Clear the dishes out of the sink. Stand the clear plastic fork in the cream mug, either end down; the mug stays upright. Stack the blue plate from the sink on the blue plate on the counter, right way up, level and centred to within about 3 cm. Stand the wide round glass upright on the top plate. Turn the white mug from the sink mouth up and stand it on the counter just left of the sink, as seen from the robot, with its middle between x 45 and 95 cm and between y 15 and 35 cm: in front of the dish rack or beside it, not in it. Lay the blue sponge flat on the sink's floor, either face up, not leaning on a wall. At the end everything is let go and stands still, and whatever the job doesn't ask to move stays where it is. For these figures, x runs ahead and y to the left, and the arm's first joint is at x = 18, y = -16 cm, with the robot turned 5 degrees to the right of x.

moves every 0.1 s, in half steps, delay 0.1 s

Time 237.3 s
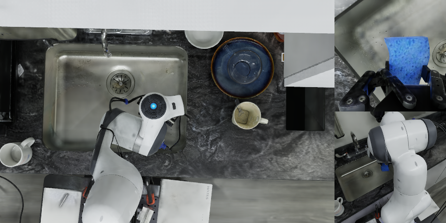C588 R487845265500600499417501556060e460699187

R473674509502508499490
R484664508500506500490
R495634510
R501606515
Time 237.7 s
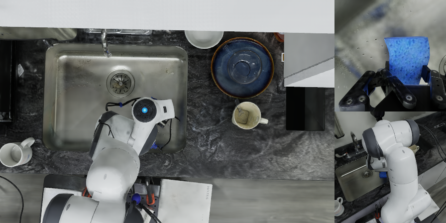C588 R483865264500600500419500558060e461707200

R505576520
R505556520
R502536518
R501522515
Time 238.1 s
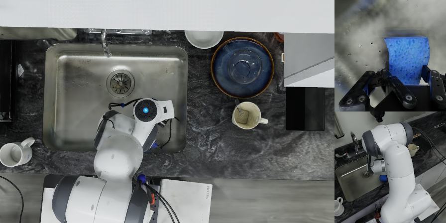C588 R483877265500600499419500559060e463715209

R499514511
R499510509
R499508509
R499510509
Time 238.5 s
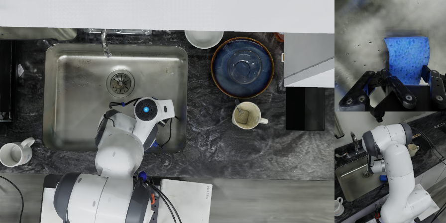C588 R483877266500600500419500559060e463716210

R500508506
R499508504
R501506502
hold
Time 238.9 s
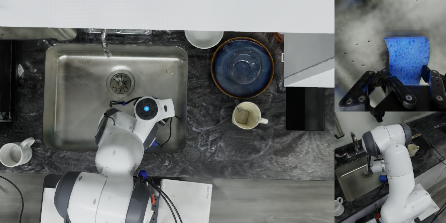C588 R483878266500600500419500559060e463717211

hold
hold
hold
R500498500500500500523
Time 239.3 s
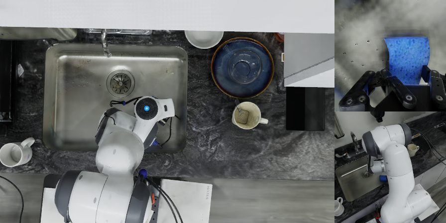C588 R484879267500600500419500559060e463717211

R500498500500500500523
R499498498500500500523
R499498498500500500517
R499498498500500500508
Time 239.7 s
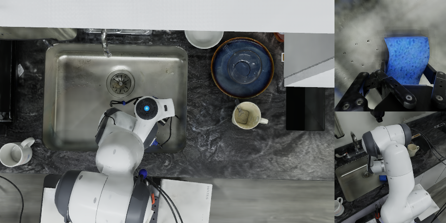C588 R484878267500600500419500559083e463717211

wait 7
R499474498
R499450498
R495408497
R490372491
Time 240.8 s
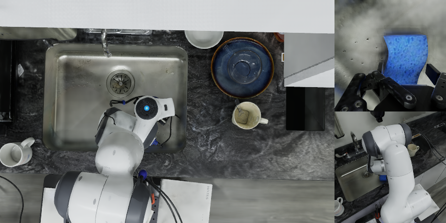C588 R484875268500600501419499559083e462714208

R483338482
R477318476
R475316470
R474322467
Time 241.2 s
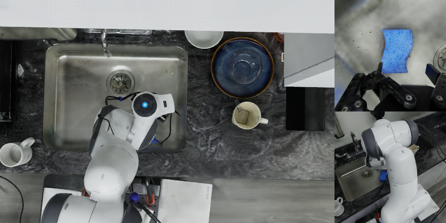C588 R482853270499600502418498558083e459704195

R480350465495504497504
R484376465495504497500
R492422469495504497500
R497458473495504497500
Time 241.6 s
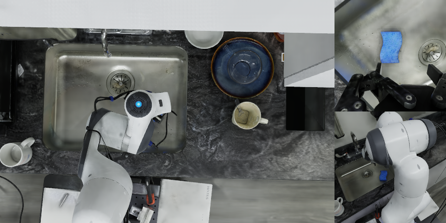C588 R479833269498600502418497557087e457695179

R502486476494504496500
R506498479494504496500
R506500481494504496500
R506498485494504496500
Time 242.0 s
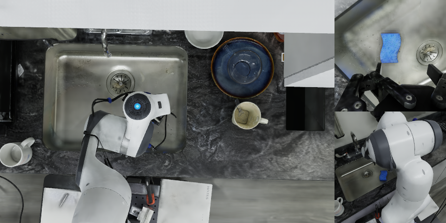C588 R478832267498600502418497558088e457694175

R504496488496504495500
R502494493
R501494496
R499496498
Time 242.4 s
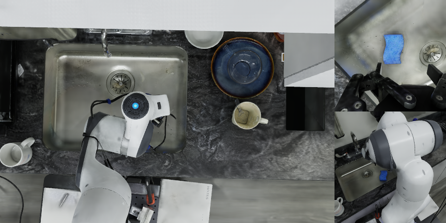C588 R479832266500600500419500559088e457694175

hold
hold
hold
hold
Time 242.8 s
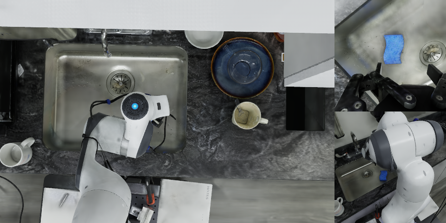C588 R479831266500600500419500559088e457694174

hold
hold
hold
hold
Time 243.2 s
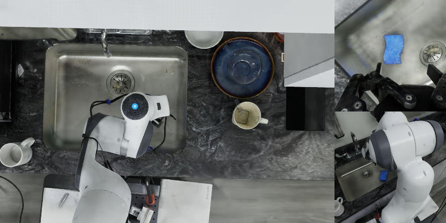C588 R479831266500600500419500559087e457694174

hold
hold
hold
hold
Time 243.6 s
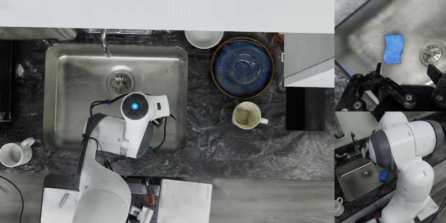C588 R479831266500600500419500559087e457694174

hold
hold
hold
hold
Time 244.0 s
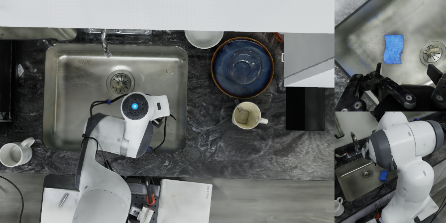C588 R479831266500600500419500559087e457694174

done
